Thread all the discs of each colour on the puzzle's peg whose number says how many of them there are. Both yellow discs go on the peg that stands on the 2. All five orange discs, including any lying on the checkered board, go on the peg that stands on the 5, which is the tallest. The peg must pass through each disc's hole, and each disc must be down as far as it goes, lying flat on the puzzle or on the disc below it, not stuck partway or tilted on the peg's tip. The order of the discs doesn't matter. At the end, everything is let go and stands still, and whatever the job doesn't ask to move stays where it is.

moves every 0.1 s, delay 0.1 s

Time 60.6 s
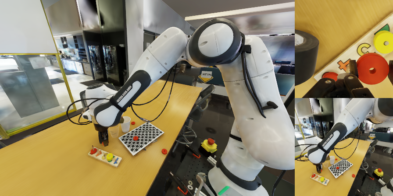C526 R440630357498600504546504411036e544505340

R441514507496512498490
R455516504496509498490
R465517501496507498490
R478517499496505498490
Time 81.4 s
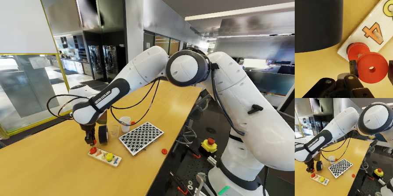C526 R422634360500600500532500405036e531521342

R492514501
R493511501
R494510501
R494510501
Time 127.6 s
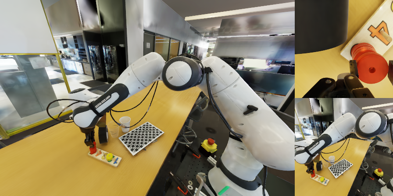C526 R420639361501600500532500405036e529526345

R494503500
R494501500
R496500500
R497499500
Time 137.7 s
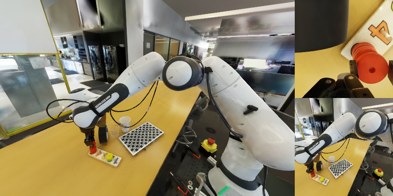C526 R420638361500600501532501405036e530526344

R498501499
R498501499
R498501499
R498501499
R498501500
R498501500
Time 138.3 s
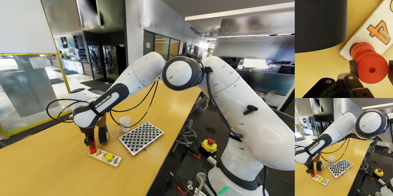C526 R420639361500600500532500405036e530526345

hold
R498501500
R498501500
R498501500
R498501500
R497503501
R495505502
R495505502
R495505502
R496505501
R496504501
R496503501
R497502501
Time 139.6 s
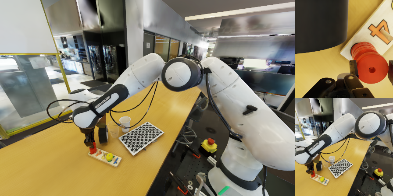C526 R420640361500600500531500405036e529527345

R498501500
hold
hold
hold
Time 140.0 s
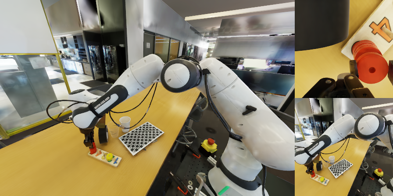C526 R419640361500600500531500405036e529528345

hold
R501499502
R502499502
R502499502
R502500502
R502500502
R502499501
hold
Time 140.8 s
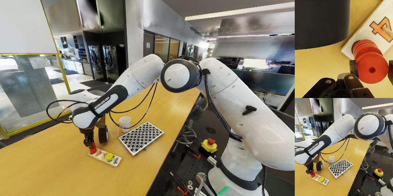C526 R419640361500600500532500405036e529528345

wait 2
R501500500
R501501500
R501502500
R501503500
R501503500
R501504500
R501505499
R501506499
R501509499
R500511499
R499511499
R498509499
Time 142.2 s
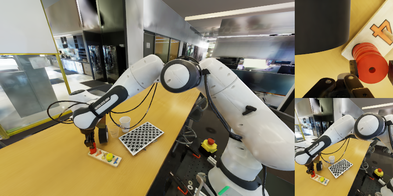C526 R419641361501600500532500405036e528528345

R497507499
R497505500
R496504500
R497504500
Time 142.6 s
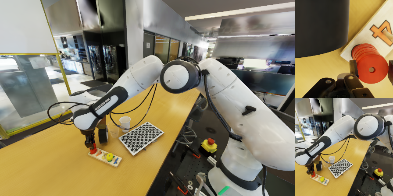C526 R420642361501600500532499405036e528529345

R497503500
R498502501
hold
hold
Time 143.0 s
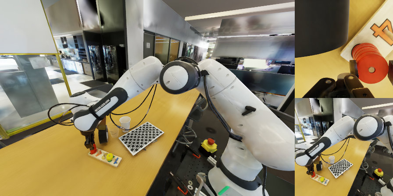C526 R419643361500600500532500405036e528529345

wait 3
R499500500500500500518
R500499500500500500518
R500499500500500500518
R500499500500500500513
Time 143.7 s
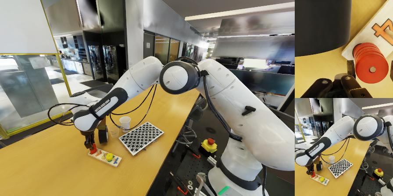C526 R419643361500600500532500405045e528529345

R500493499
R500488499
R503474498
R507462497
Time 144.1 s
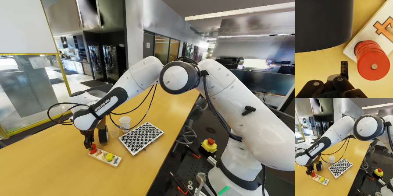C526 R418642362499600501532501405054e528529345

R515454495500500499529
R522450493499500498529
R527456491498500497528
R531464490498500497519
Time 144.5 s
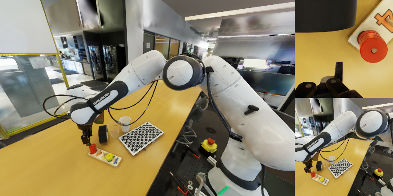C526 R417632362497600503533503406069e530524344

R531474489497501497510
R530481489497501497500
R528485489496501497500
R525487489496501497500
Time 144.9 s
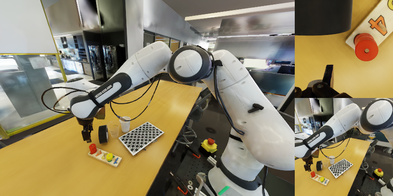C526 R420625362498600503533504406084e534518343

R522489490496501498500
R519490490497501498500
R518492490497501498500
R516493490497501498500
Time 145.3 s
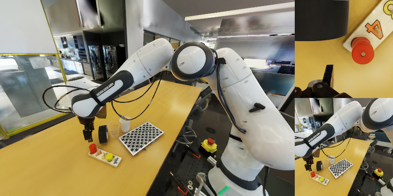C526 R422624362498600503533504406084e535516343

R515493491497501498500
R515493491496501498500
R513493493497501498500
R511495496
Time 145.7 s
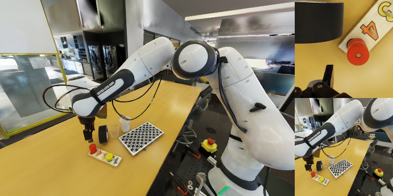C526 R424623360499600501532502405084e536515343

R507497498
R503500499
hold
R498502500
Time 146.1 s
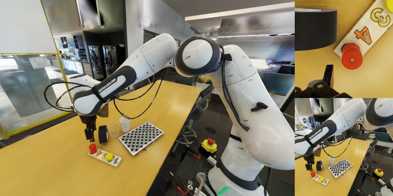C526 R427621359500600500532500405084e538513342

R497502500
R497501500
R497501501
R497501501
R497501500
R497501501
R497501501
R497501500
R497501500
R497501500
R497502500
R498502500
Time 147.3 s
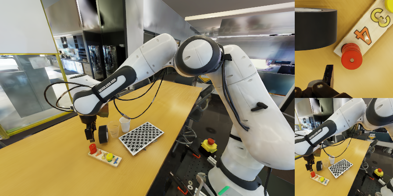C526 R426621359500600500532500405084e538513343

R498502500
hold
hold
hold
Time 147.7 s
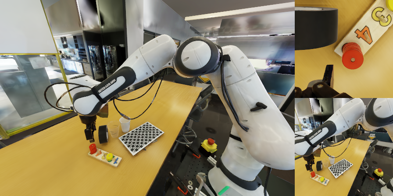C526 R426622359500600500532500405084e537513343

hold
hold
hold
hold
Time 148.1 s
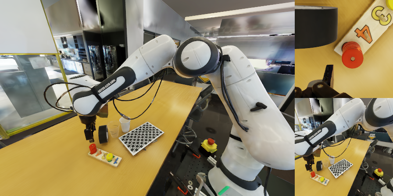C526 R426622359500600500532500405084e537514343

hold
hold
hold
hold
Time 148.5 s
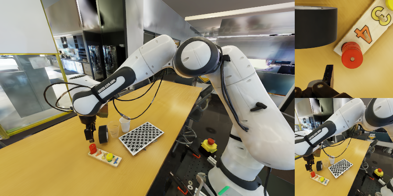C526 R426622359500600500532500405084e537514343

hold
hold
hold
hold
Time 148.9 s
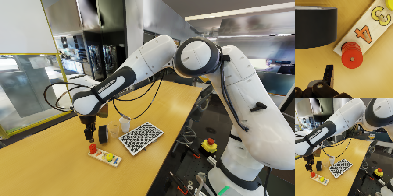C526 R426622359500600500532500405084e537514343

done
